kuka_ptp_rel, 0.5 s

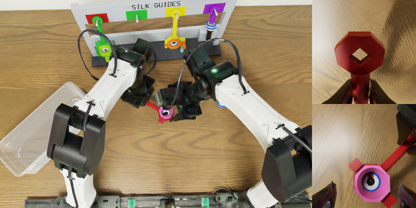R joints 26 101 76 -55 -34 -76, 282 -13 140, -11 56 -82, 98 22 1, 63. L joints -24 115 89 -65 12 -81, 330 69 84, -10 -17 -98, 85 -53 1, 14. Camera 43 39 904, 32 -1 -95, -2 -100 0

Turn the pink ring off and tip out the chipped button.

R: PTP_REL {A1 1.18, A2 2.49, A3 -1.38, A4 4.58, A5 0.38, A6 1.25}
R: GRIP(63.7)
L: PTP_REL {A1 0.00, A2 -0.01, A3 -0.03, A4 0.01, A5 0.18, A6 -0.09}
L: GRIP(0.0)
